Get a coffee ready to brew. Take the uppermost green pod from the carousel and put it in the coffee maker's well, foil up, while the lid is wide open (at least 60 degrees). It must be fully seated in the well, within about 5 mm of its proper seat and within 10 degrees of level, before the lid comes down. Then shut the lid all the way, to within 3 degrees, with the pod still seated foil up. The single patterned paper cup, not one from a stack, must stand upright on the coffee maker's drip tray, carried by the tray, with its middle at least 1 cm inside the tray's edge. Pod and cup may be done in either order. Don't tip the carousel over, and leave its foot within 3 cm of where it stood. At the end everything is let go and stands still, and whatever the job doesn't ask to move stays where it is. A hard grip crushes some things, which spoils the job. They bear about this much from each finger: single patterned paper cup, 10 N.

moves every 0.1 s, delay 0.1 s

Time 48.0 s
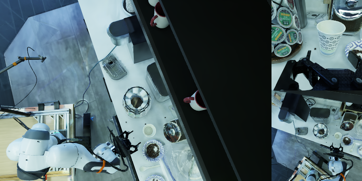C577 R504846253575540552556502417088e391723233

R504507490496503501500
R504506493497502500500
R504504495
R504503497
R504502498
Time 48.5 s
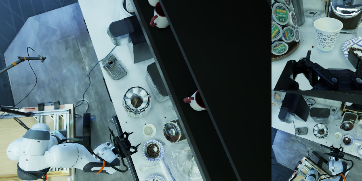C577 R505848250576542549554500416088e392723233

R503501499
hold
hold
hold
hold
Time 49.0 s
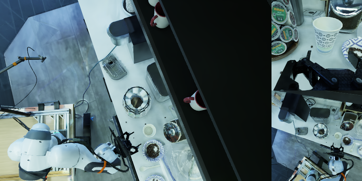C577 R506848250576542549554500416088e393724233

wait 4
R510506506
R522513512
R533516518
R540519522
R540516523
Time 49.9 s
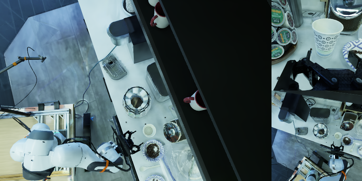C577 R512850254577541549554500416088e397726233

R538512522
R532508518
R527506515
R523505512
R521504511
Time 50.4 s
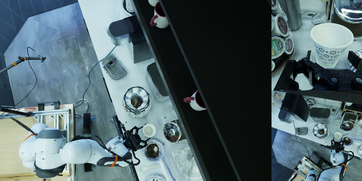C577 R522852261577541549554500416088e405731234

R515504508
R510503505
R505503503
R503503501
R502502501
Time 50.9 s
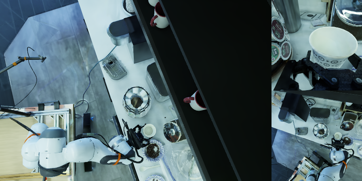C577 R526853263577541549554499416088e407733235

R502502501
R501502502
R501501501
hold
hold
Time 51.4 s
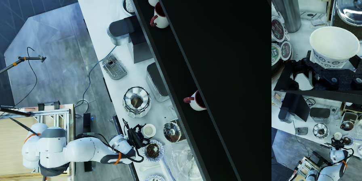C577 R526853263576542549554500416088e408733235

hold
hold
hold
hold
hold
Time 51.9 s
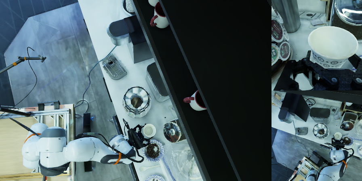C577 R526853263576542549554500416088e408733235

R499492501500500500493
R499484501500500500493
R499476501500500500494
R498469500
R496456501
R493446501
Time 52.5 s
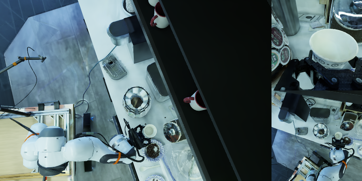C577 R528848263577542548553501415081e404730236

R473444500
R453446499499497500500
R429457499499495500500
R413466498499494501500
R405473503500493500500
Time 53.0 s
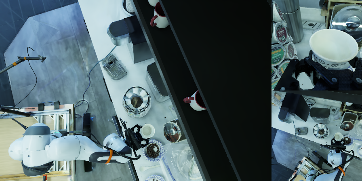C577 R518832262576543549554500416081e389722238

R402475508501492499500
R403478519501491498500
R404481527501490498500
R409485540501489498500
R414488550501487498500
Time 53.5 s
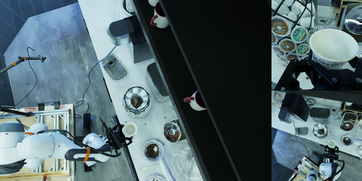C577 R489827267571544554560500420081e364716240

R422492559501486498500
R430496563501486498500
R440499566502487497500
R448503568502487497500
R457506571501487497500
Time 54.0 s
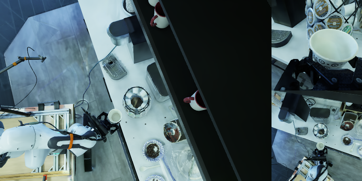C577 R466827291562544565572502431081e347715242

R464508572500486497500
R472510574500486497500
R479512575500486497500
R487514578499485497500
R493516580499485498500
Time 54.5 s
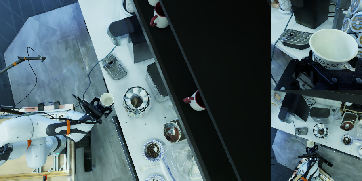C577 R454829318550542575583501444081e349716245

R498518581499484498500
R502519582499484499500
R506519582499484499500
R508519582498484499500
R510517583498482499500
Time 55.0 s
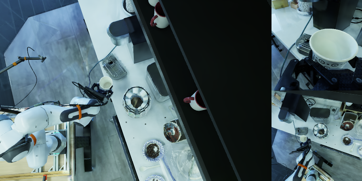C577 R451832348535541584592502461081e368717251

R512514584498481499500
R515511581499480498500
R517508578499481499500
R516506564499484500500
R515505552499488500500
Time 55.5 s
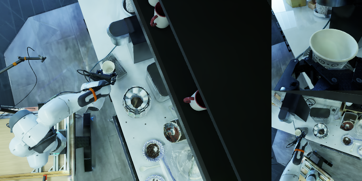C577 R454834375514542590599500484081e389724258

R511503533500493500500
R506502518500496500500
R503501508
R501500503
R499498502
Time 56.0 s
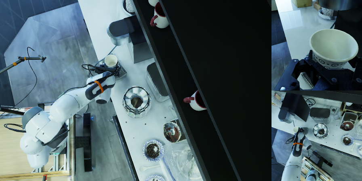C577 R457835383509542590599501489081e397730262

R499498502
R499498501
hold
hold
hold
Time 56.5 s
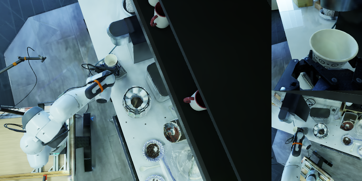C577 R456835384508542590600500490081e397730262

hold
hold
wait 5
R499511500
R500521499
R500527499
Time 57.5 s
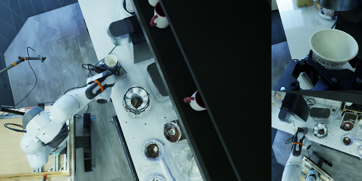C577 R456836383508543590600501490081e399731262

R501528500
R504524501
R505519503
R506510504502501498500
R505505504502501498500
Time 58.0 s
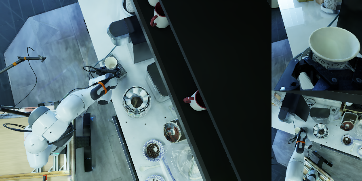C577 R455846382507544589600502491081e403734263

R505500504502501498500
R504498504502501498500
R504497504502501498500
R504497503502501498500
R503498503
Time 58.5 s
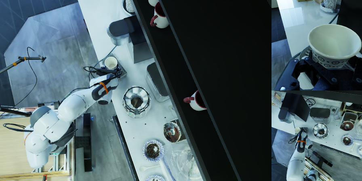C577 R456846383508544590600501491081e404735263

R501499502
hold
hold
hold
hold
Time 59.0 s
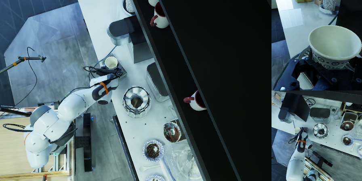C577 R457846383509543590600500490081e403735264

R498500495500500500507
R496500489500500500507
R495500479500500500506
R493500468
R492496457
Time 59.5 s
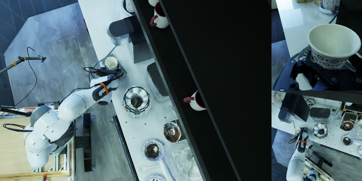C577 R457847382509542590600500490088e403734263

R491492449
R489483445
R486477443
R485475450
R484476458
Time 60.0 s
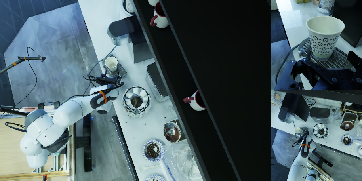C577 R458844366511541591599499489088e398729257

R484483471498498501500
R484490481498498502500
R486496487498498502500
R488499490498498502500
R490500491498498502500
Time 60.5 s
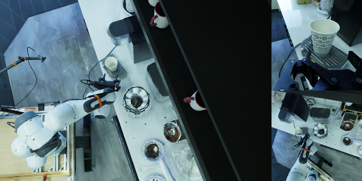C577 R456839361511541591599498489088e391724254

R491499492499498502500
R493498493
R495497495
R497498497
R498498500
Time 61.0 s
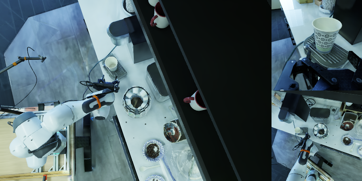C577 R454839358509542590600500491088e389723253

hold
hold
hold
R501502500
R502502500
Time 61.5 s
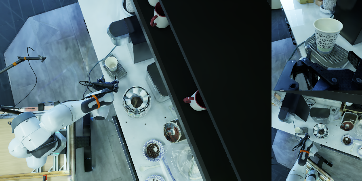C577 R454839358508542590600500491088e388723253

R501502500
R501502501
R501502501
R501502501
R501502501
R501502501
R501501501
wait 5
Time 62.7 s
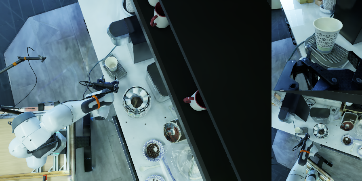C577 R453839358508542590600500491088e389723253

hold
hold
hold
hold
hold
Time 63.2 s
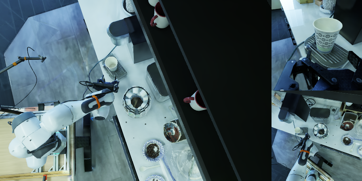C577 R454839358508542590600500491088e389723253

done
